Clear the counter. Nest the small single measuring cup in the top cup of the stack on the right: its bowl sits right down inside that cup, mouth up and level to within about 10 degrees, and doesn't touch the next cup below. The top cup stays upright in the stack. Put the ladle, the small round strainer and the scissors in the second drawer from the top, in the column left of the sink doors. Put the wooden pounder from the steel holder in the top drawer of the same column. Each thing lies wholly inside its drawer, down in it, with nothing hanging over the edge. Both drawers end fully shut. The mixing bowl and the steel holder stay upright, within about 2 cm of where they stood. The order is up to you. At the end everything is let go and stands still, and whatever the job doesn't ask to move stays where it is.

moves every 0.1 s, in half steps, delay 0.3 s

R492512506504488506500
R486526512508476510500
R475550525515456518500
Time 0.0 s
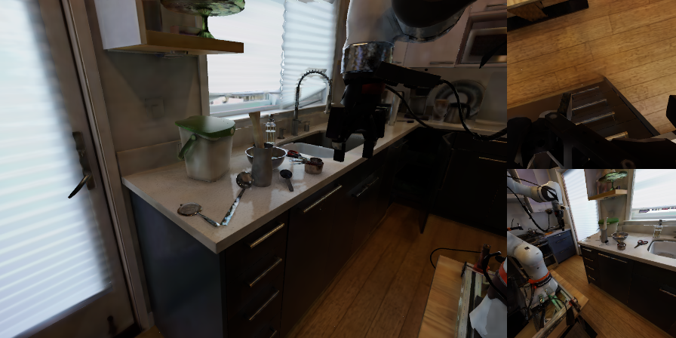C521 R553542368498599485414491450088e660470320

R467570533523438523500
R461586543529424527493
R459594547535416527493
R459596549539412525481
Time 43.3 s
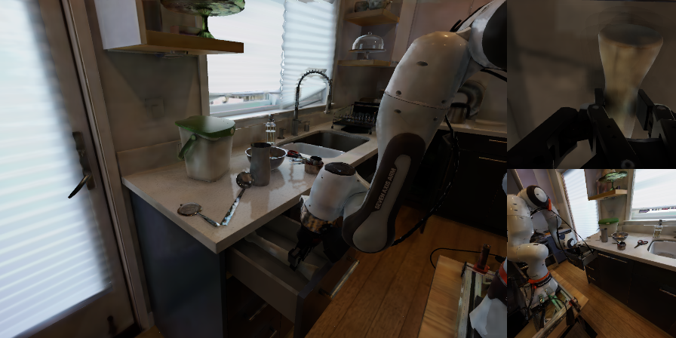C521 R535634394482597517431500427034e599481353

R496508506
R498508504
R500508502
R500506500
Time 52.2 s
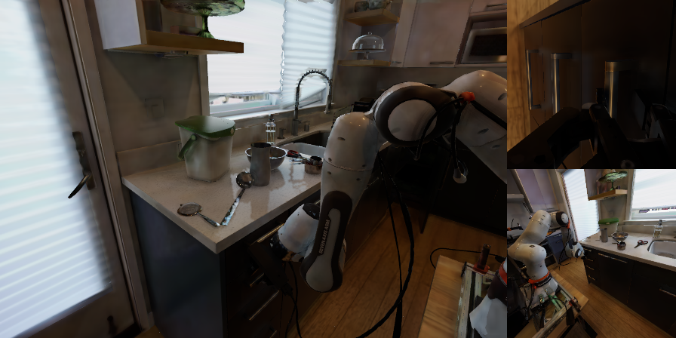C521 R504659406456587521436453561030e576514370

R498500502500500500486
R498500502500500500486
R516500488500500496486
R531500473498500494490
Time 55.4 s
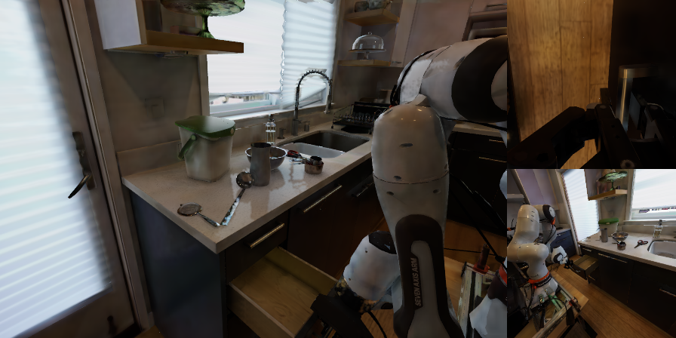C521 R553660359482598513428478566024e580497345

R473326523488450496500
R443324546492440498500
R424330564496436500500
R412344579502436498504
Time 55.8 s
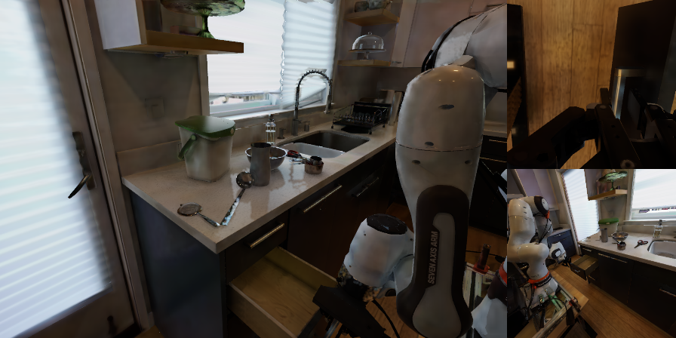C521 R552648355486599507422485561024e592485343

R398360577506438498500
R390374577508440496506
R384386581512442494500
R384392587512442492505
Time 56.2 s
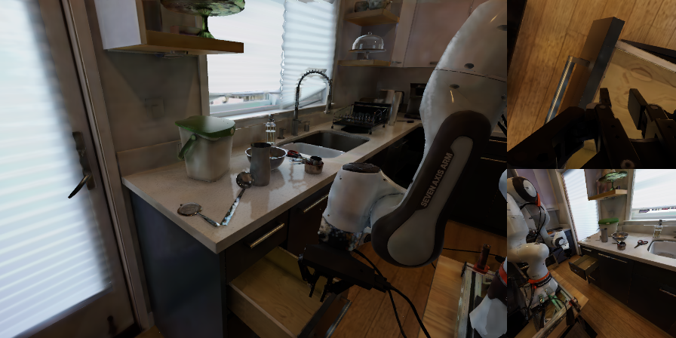C521 R540625362486599500407486534026e614472345

R383394593512444492500
R381398597512444492500
R377404602514444490500
R371412606514442490500
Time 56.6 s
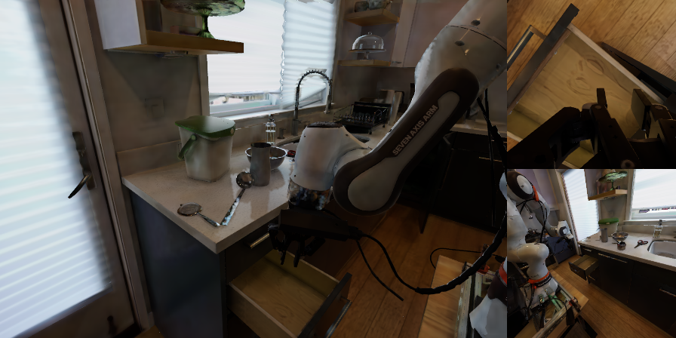C521 R522606370486599500401486505032e619470346

R367418606514442488500
R361428610512442488500
R355436612512442490500
R345462618512440490500
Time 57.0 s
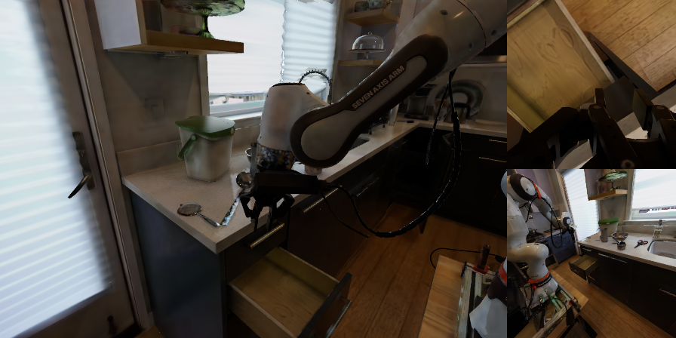C521 R504588380488599501403489477033e614472348

R337484621512438490500
R341524619512440490500
R345554616510442490500
R379576597508456492500
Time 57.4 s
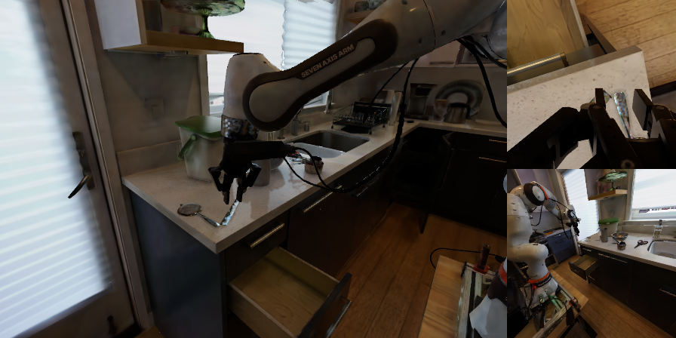C521 R485576392490599503414493449033e601480352

R408582583508468494500
R442560562506482496500
R467532545506490498500
R483510534504494498500
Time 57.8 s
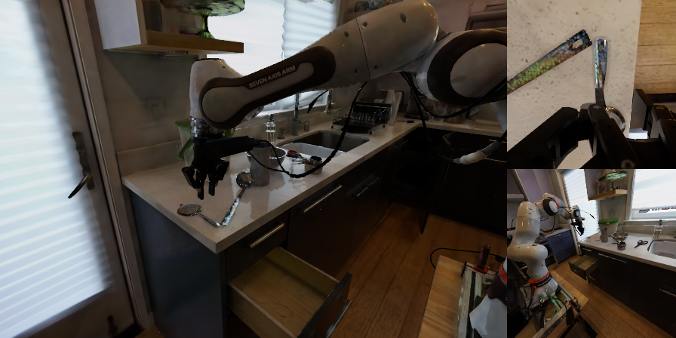C521 R467581403493600504430498429033e584495359

R493498530504496498500
R499498528504496498500
R503502528504496498500
R503508526
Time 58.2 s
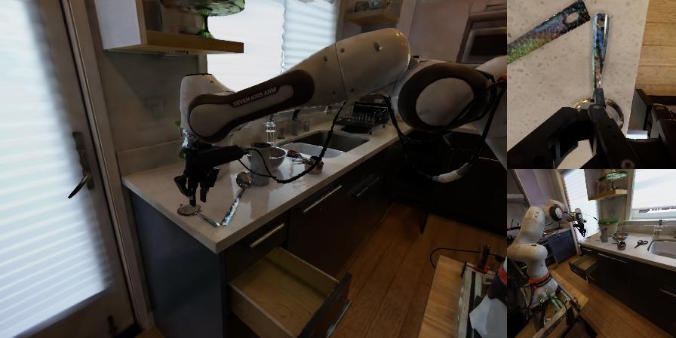C521 R461587406493600504433498426033e578505362

R503510518
R500508508
hold
R498498496
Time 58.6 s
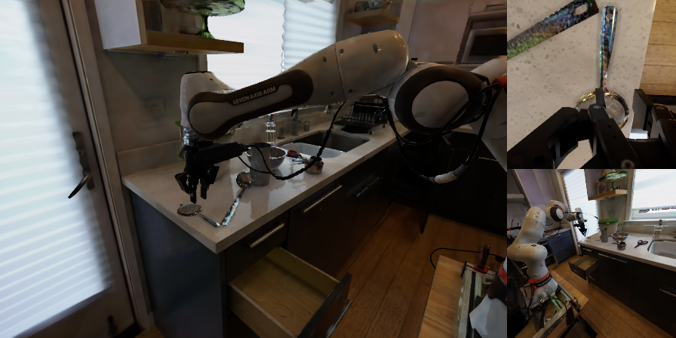C521 R461586409493600505434500425033e577506363

R500496496
R502496498
R502498498
R504498498
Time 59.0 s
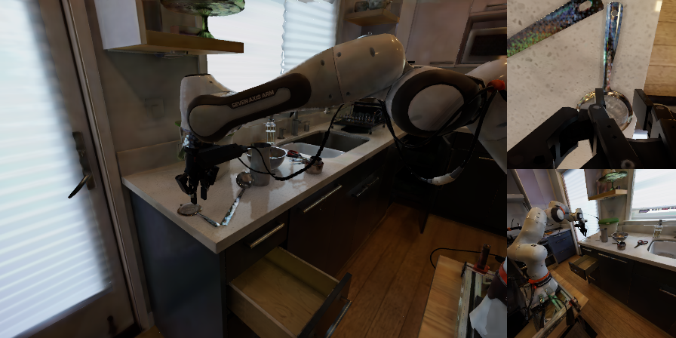C521 R461587410494600505435500424033e577507363

R504498498
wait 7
R504498500
R504498500
hold
hold
hold
hold
hold
hold
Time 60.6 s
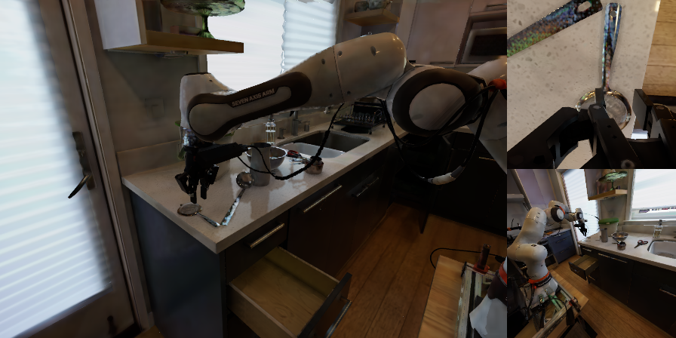C521 R461587410494600505435500424033e577506363

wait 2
R500524502
R504548504500504500500
R502570506
R496582508
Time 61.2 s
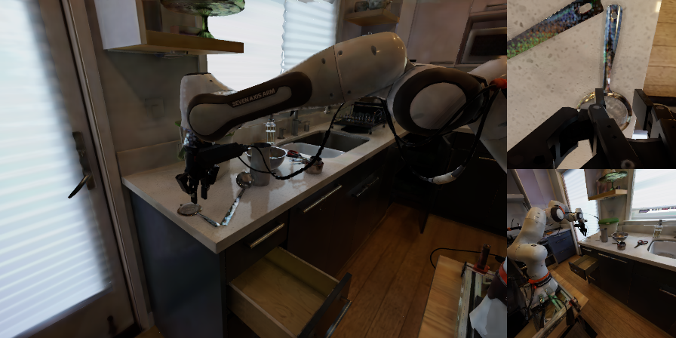C521 R461587410494600505435500424033e577506363

R490570508
R486556508
R482540509
R480530509502502506500
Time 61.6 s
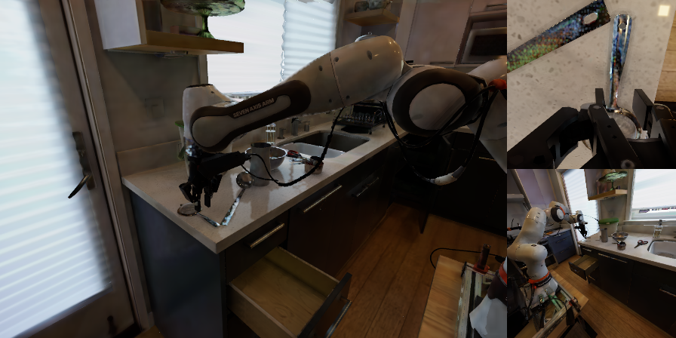C521 R464595410496600505434501425033e577507363

R480522509502502506500
R482516509
R482514507502502504466
R482514507502502504466
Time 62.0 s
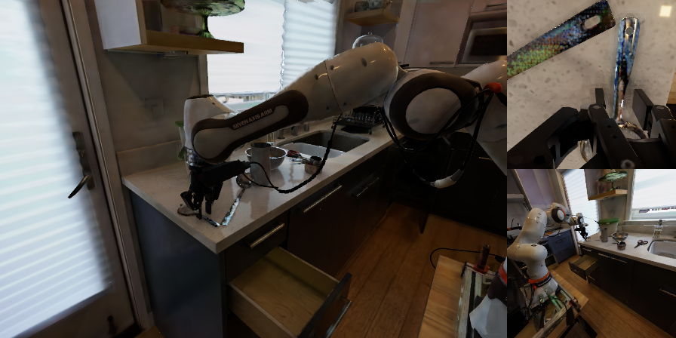C521 R464600410496600505434501425033e576508363

R482514507502502504469
R482514507502502504479
R482514509502502504484
R482514509502502504484
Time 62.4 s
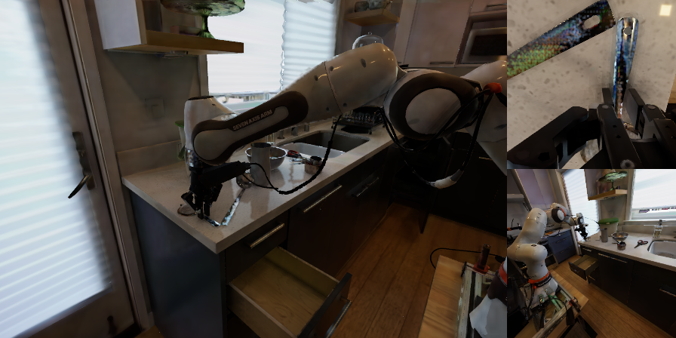C521 R464600410496600505434501425018e576508363

R484492506500500504484
R486472506
R492436504
R494404502
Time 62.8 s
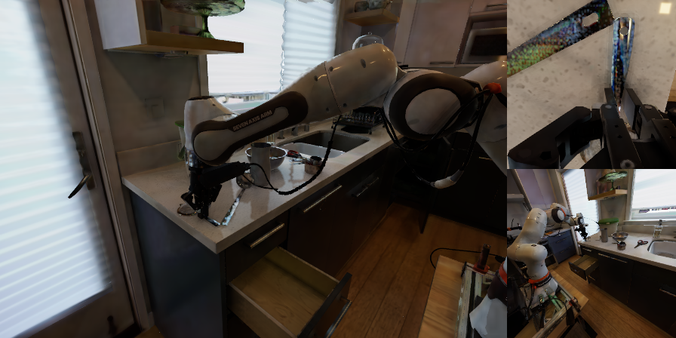C521 R463600410495600506433501425016e576508363

R502396498
R510398496
R514426496
R514456498
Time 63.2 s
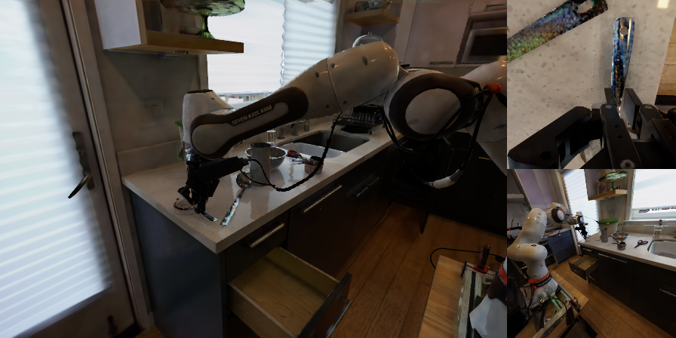C521 R461595411493600506433500425016e576508363

R514478498
R512488498
R512488498
R512488498
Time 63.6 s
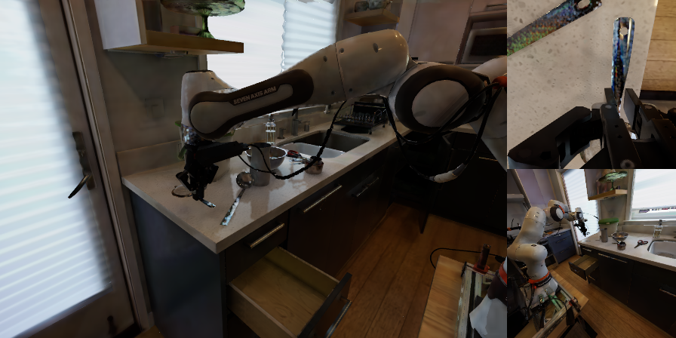C521 R461585410492599506433499425016e578505363

R510488500
R506488500
R504490500
R502494500
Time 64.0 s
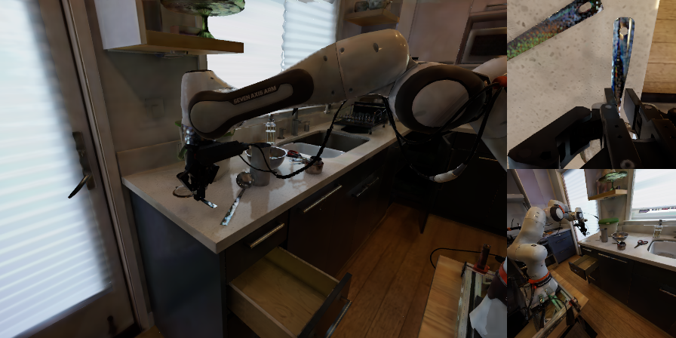C521 R461585410493600506433500425016e578505363

hold
hold
hold
hold
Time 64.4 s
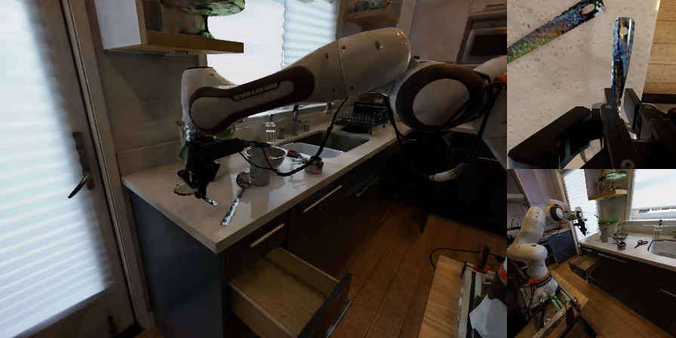C521 R462583411494600506433500426016e578505363

hold
hold
hold
R522502487
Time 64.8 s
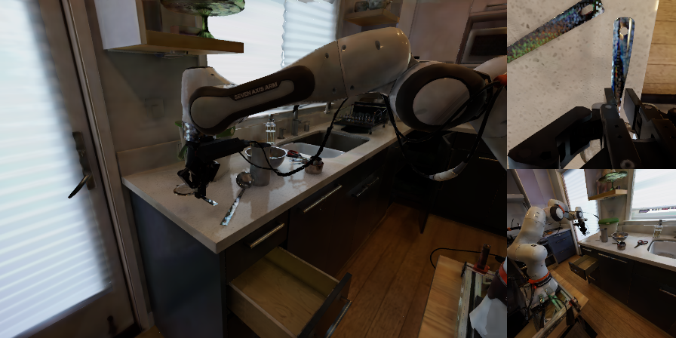C521 R462583410494600505433500425016e578504363

R545502473
R587504448
R622502424502496502490
R655502406
R681502393502496504490
R699512386500496504490
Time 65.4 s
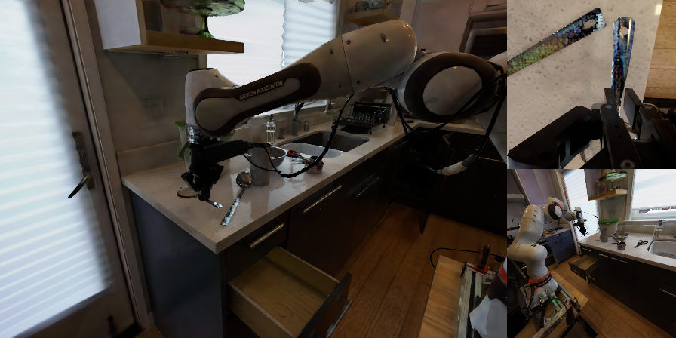C521 R467584407495600505434500425016e582499361

R715530386500496502490
R723552388500496502490
R715562394502496504490
R694574410504494508490
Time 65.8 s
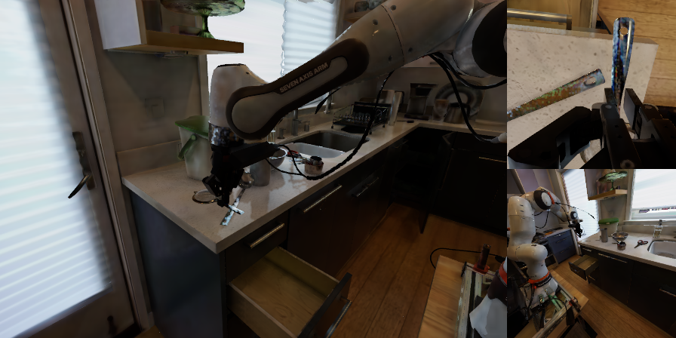C521 R484582394492600505438500422016e598482354

R676584423504494508490
R645612450500494508490
R617634473498496506490
R578654506498496506490
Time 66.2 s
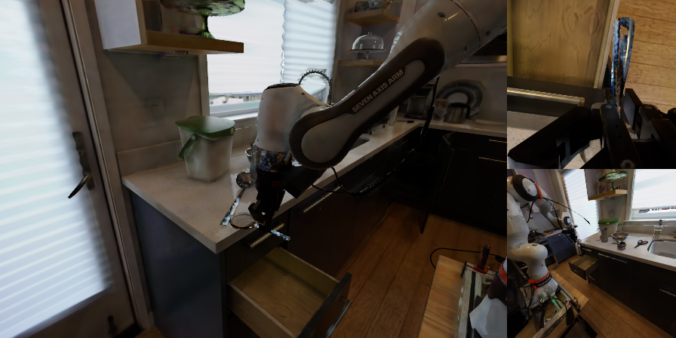C521 R512593380494600505443501418016e616472348

R547664537498496504490
R514672568500496504490
R488678586
R471684591502498504490
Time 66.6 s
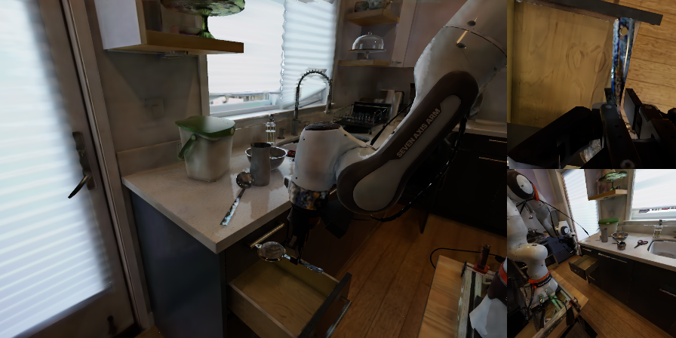C521 R530612373493600505447500415016e618471348

R459688589
R462692561
R469696535502500502490
R478678507
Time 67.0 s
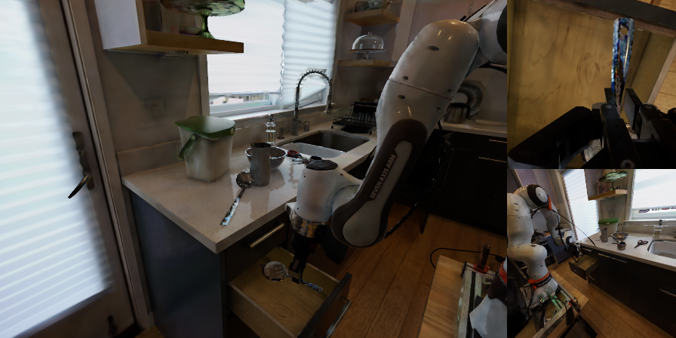C521 R533639383493600504450500414016e598483357

R486656492
R484622494
R480594501504504504490
R486560510504506502490
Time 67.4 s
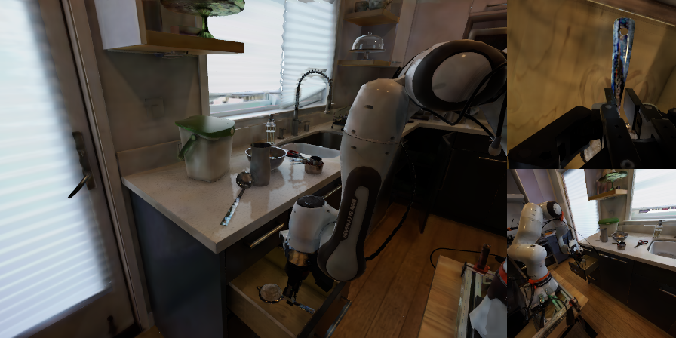C521 R532662384494600503451500413016e583499364

R488534514504508502490
R491516518504508504490
R493506518504508504490
R493504518504508504490
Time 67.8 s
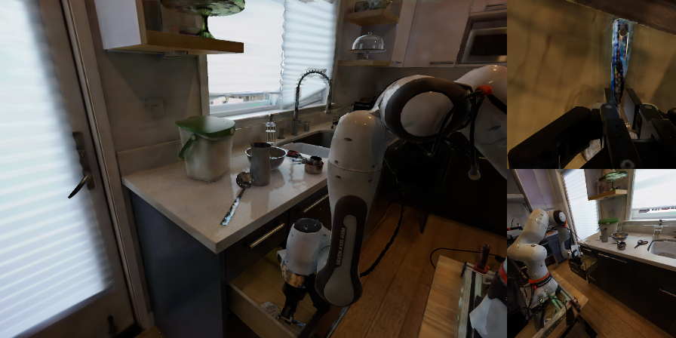C521 R531675381494600503453499412016e575511365

R495504518504508504490
R494504516504508504490
R498504512504504502490
R500504508
